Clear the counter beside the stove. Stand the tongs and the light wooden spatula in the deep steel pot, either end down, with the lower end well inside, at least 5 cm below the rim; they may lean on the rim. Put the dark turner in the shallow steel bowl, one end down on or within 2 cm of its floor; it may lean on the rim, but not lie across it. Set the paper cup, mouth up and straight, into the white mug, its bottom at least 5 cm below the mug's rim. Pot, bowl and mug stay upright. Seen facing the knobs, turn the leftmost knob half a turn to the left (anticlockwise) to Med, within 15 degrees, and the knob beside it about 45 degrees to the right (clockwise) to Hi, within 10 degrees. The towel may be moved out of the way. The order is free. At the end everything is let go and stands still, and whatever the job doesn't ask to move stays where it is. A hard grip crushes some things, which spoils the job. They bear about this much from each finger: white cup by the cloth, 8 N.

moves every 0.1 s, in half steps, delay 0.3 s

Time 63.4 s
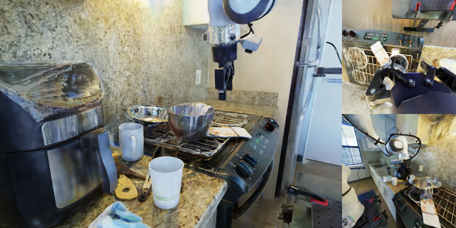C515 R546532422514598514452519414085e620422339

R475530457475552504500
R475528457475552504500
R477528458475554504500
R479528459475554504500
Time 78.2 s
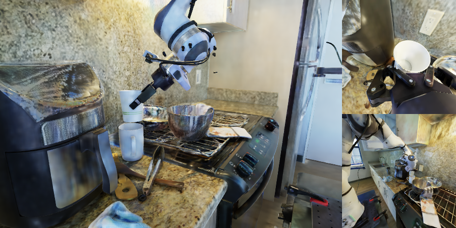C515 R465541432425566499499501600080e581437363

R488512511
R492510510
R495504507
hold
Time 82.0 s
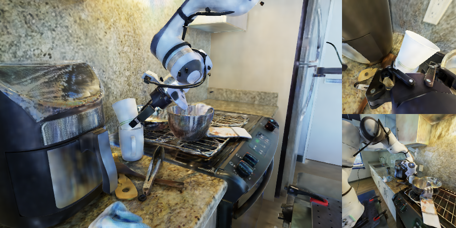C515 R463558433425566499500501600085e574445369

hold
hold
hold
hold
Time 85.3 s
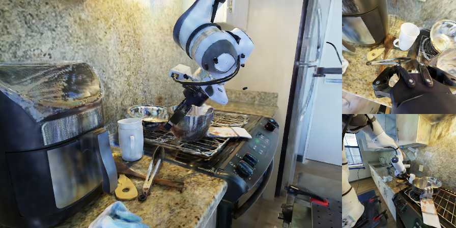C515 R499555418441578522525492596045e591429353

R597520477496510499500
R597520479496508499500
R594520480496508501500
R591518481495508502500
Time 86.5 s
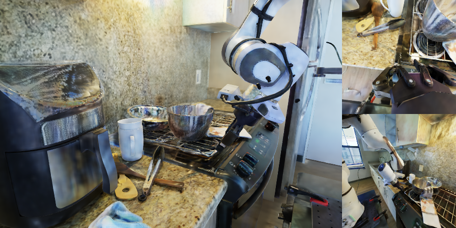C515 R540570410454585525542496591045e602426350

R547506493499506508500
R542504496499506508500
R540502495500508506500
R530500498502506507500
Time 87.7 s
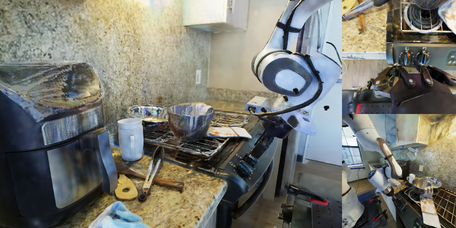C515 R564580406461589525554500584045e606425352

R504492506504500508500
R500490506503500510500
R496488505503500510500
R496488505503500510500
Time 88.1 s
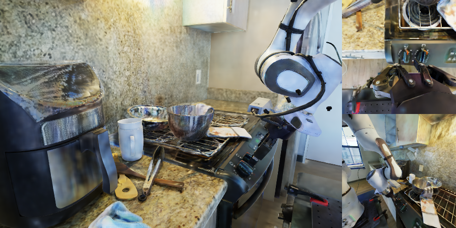C515 R566580406462589526555500583045e607425352

R496488505503498510500
R498490506504498508500
R499492504502498505500
R499494502
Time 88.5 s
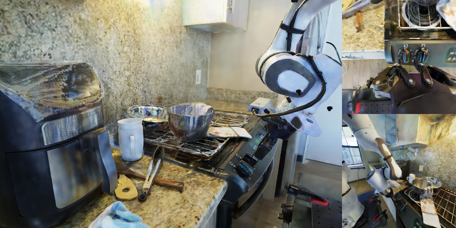C515 R566580406462589526556500583045e607425352

hold
hold
hold
hold
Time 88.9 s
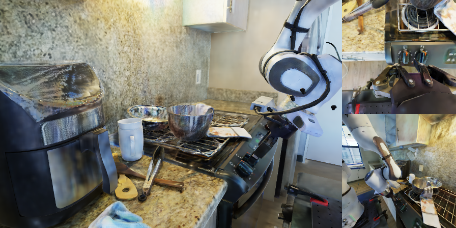C515 R566579406459587527556501583045e609424351

hold
R497518503
R491532507
R490544511
R489554513
R491554518
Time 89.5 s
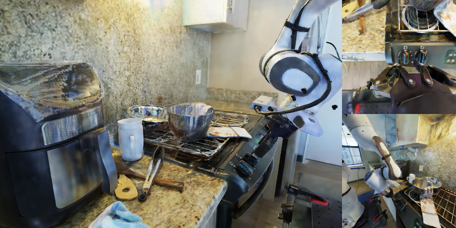C515 R566579406458587527555501584045e609424351

R491550520500502494500
R493542521500502494500
R493536519502502494500
R495528515
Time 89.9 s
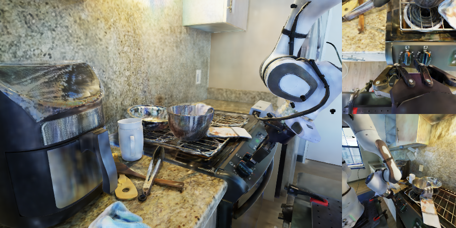C515 R564583406457586526554502584045e605426354

R497522514
R498518512499504496460
R496514511499504496460
R497514509499504496460
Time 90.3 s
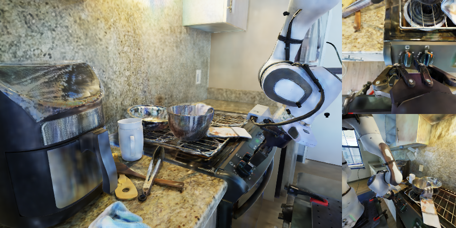C515 R564586407457586527554501584045e601427358

R497514509499504496467
R498514506499502496476
R496512501499500497481e486508510
R496512501499500497481
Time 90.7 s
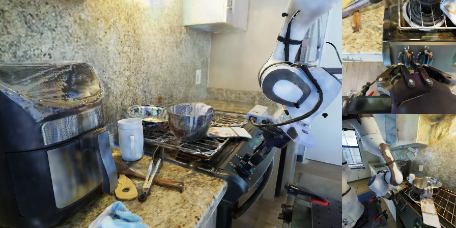C515 R564587408458586527555501583021e601428358

R496512501499500497481
R496512501
R496512501
R496512501
R496512501
R496512501508478490490
R496512501519458483490
R496512501535422472490
R496512501549398464490
R496512501556382460490
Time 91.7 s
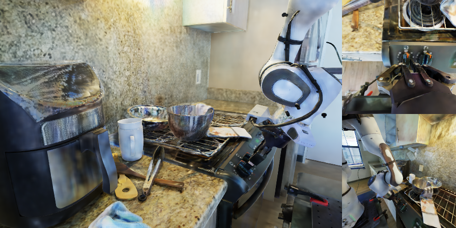C515 R564587409458586528551497586019e601428358

R496512501560374457490
R496512501560370457490
R496512501562368456490
R496512499562366456490
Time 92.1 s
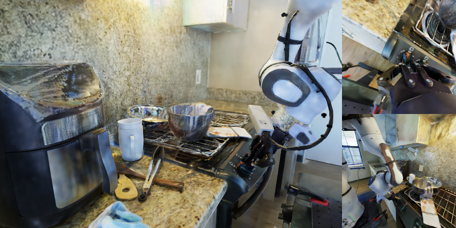C515 R564587409458586528502470595019e600428358

R496512499562366456490
R496514499562364456490
R496514499562364456490
R496514499562364456490
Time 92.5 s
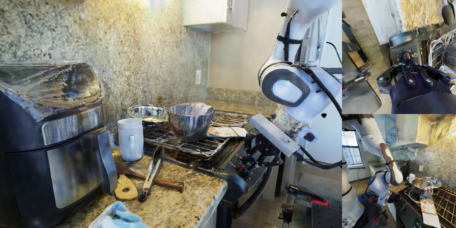C515 R564587409459587528439451562019e600428357

R496514499562364456490
R498514499562364456490
R498514499562364456490
R498514499554382462490
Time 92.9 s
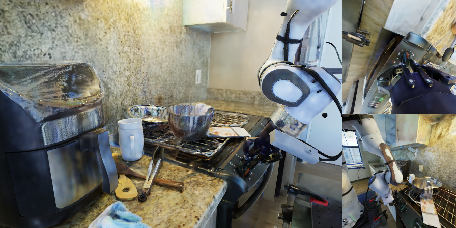C515 R564586409459587528409459493019e599428357

R498514499545398467490
R498514499529432478490
R498514499515460486490
R498514499507478492527
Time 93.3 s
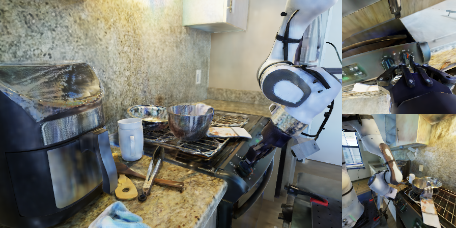C515 R563586409458586528429488431019e598428356

R498514499504488495527
R498514499501490496527
R500512500499494496519
R501506503499496496510
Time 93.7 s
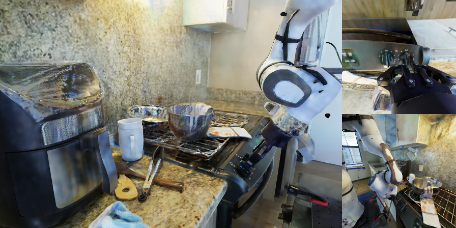C515 R563587409458586528443499418023e598428355

R499502504
hold
R500496500
R501496498
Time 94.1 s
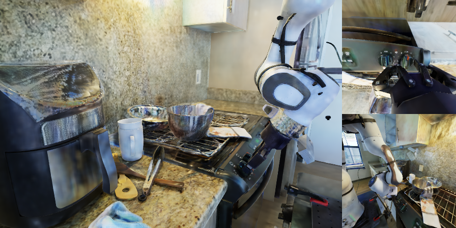C515 R563589408459587527447501415046e595429356

R503496499
R501496498
R501496498
R506484494
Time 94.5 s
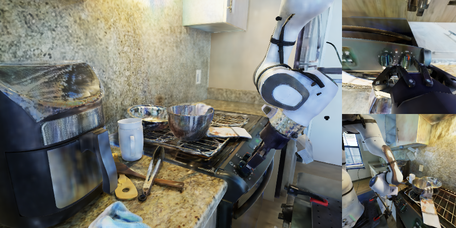C515 R563589409459587527447501415046e594429356

R512472489499504502500
R524458493
R531446496
R543448515
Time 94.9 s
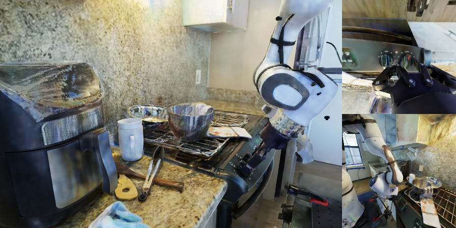C515 R563589409459587527446501416046e595429356

R552452533
R556466552
R558480563
R543496553
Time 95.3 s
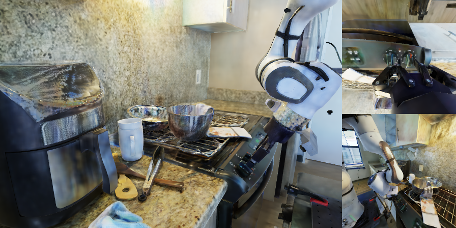C515 R568584411460588527445501416046e602427355

R526506547
R501520532
R491532525
R487542519
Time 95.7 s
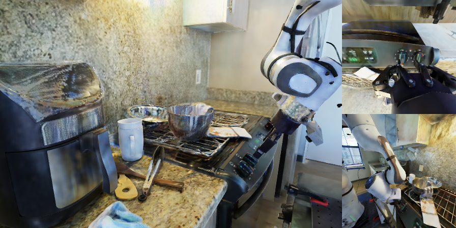C515 R576581420460587527445501417046e607426356

R486544516
R488540515
R487534512e433524517
R490528509e445520510
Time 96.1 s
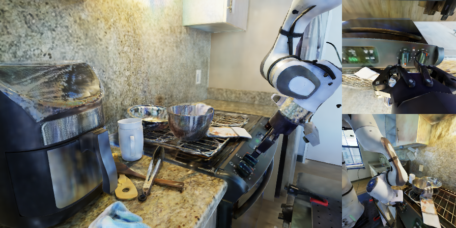C515 R575583423458587527445500416046e603427358

R491520507
R493516508500502500460
R493510508502502501460
R495508507501502503460
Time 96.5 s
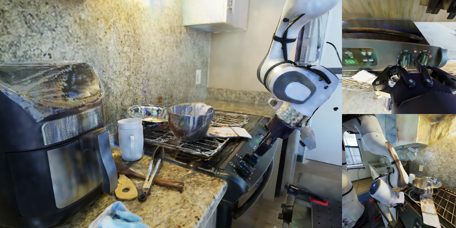C515 R574587424459587526445499416046e597429360

R496506505501502503467
R496506505501502503476
R496502501501502503480
R496504501501502503480
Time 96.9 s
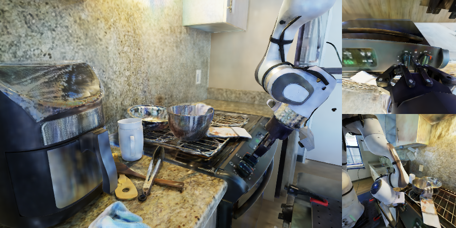C515 R574587424460588526445500416022e594430360

R496504501501502503480
R496504501
R496504501
R496504501
R496504501
R496504501492520510490
R496504501482540515490
R496504501465574526490
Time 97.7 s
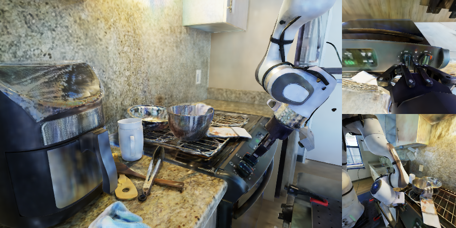C515 R574587424460588527444500417020e594430360

R496504501453600532490
R496504501453600532490
R497504503458590530490
R497504503472558520490
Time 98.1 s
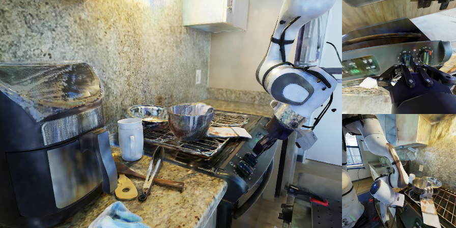C515 R574587424459587527427487433020e595430360

R497504503484534509490
R499504504492516504526
R499504504497508501526
R499504504498504499526
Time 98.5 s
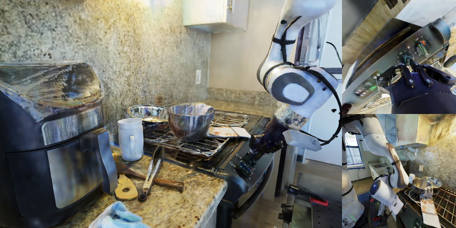C515 R574587424459587527411467469020e596430361

R501504503498502499517
R503504503498502499508
R506502502
R504500501
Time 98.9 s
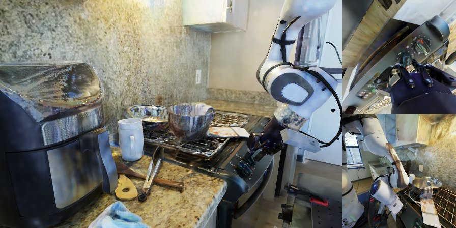C515 R573587424458587527410464476041e596430361

hold
hold
hold
hold
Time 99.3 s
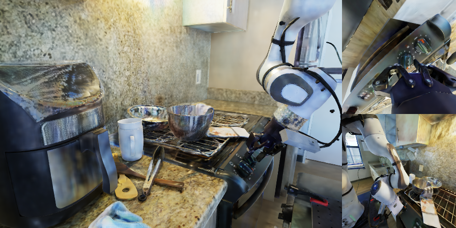C515 R573588424459587527409464477046e595430361

hold
R508486494
R514474490
R522452485
R529430476
R511424476
R490424475501500509500
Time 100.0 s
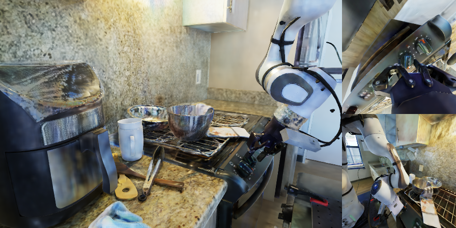C515 R575588424460588526409466477046e597430361

R466432475503500510500
R454440473502500507500
R443448469
R435452469
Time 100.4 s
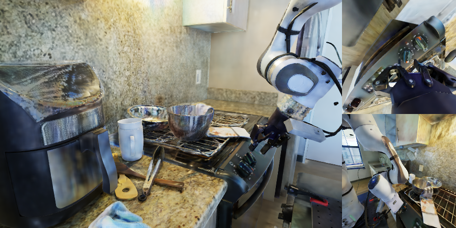C515 R577581424462588527408467477046e605426357

R432456470
R437458476
R445464483
R454470486
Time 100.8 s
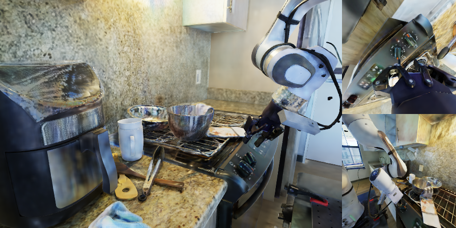C515 R569572423460587528409465477046e612424352

R462476489
R468480489
R474484489
R477486488
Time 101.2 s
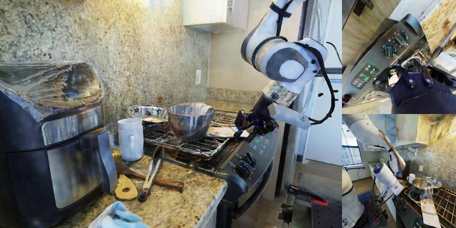C515 R560568421459587528409465477046e613424350

R479486488
R479486488
R479486488
R483488488
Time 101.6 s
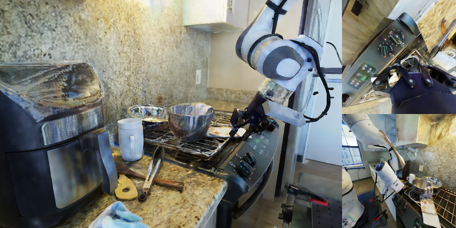C515 R557566421459587528409465477046e613424350

R489490488
R493494489
R498494489
R498494489
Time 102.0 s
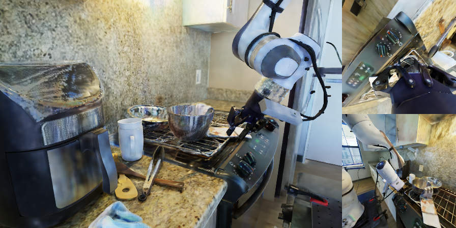C515 R554565421459587528409465477046e612424349

R498494489
R498496489
R500498489
R503500492
R505502493
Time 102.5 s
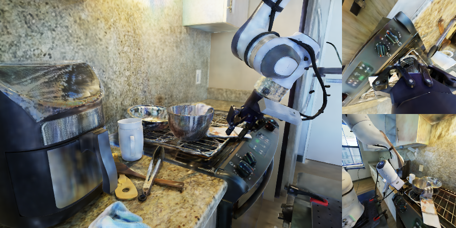C515 R554564421459587528409465477046e613424349

R506502496
R503502499
hold
hold
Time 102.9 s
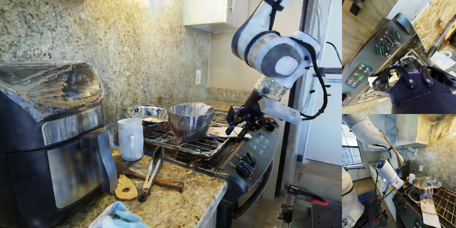C515 R554564420459587528409465477046e613424349

hold
R497500503e500500500
R489498507499500502500e496500501
R476494513498500506500e490502503
R459490520497502508500e482502504
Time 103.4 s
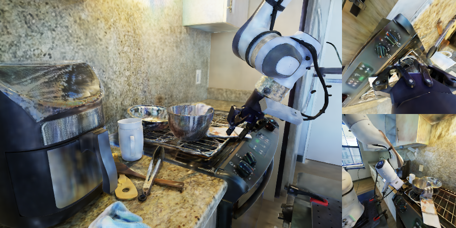C515 R554564419459587527409465477046e614424349

R440488526494502511500e473504505
R423486532493502514500e461506508
R411488536490502516500e450508510
R402492538488502515500e436510513
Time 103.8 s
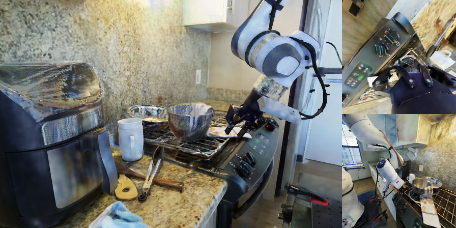C515 R552563420458587527410463477046e614424349

R394498535485502512500e424514516
R387504532481502510500e416516517
R384508527478502507500e409520517
R383514520475502504500e405522517
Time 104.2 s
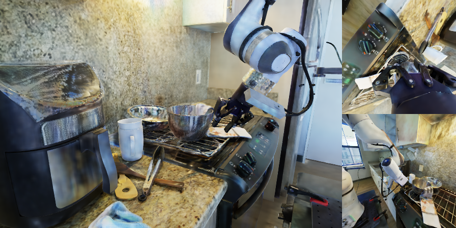C515 R540558424451584524413455479046e611424349

R381518513472502501500e403526517
R382524505471502498500e401530516
R386530498468502493500e401532516
R391536489468502489500e402536514
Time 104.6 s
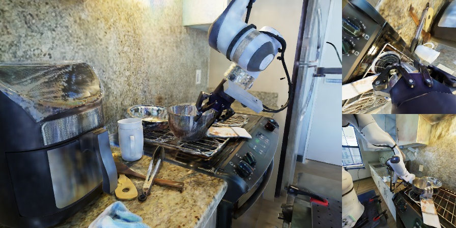C515 R524555426446583516416449483046e604425350

R398542483467504484500e402538514
R407550476469504480500e404542513
R416556473470506477500e405544511
R428560470471506473500e409546511
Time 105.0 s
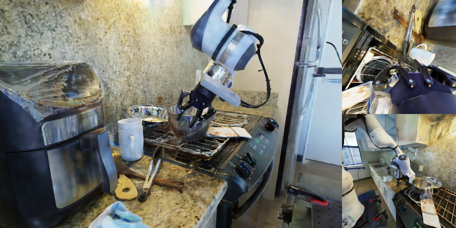C515 R509555425447585505415448491046e595428351

R439562470472508471500e412546509
R447564471475510468500e416548511
R457564472478510467500e420548510
R465564473480510467500e425548509
